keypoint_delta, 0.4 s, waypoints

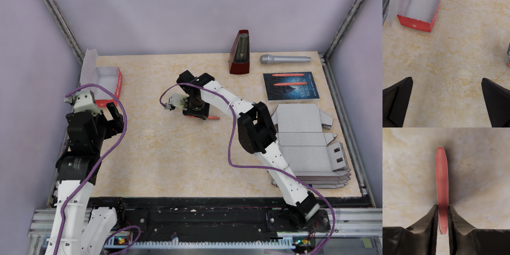R 16 953 585, -10 98 14, 13 -13 98, 12. L -299 721 435, -12 40 91, 97 -15 19, 89. Camera 969, -3 87 49, 100 4 0

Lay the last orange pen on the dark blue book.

R501500498506500505503504483 L500500500500500500500500500
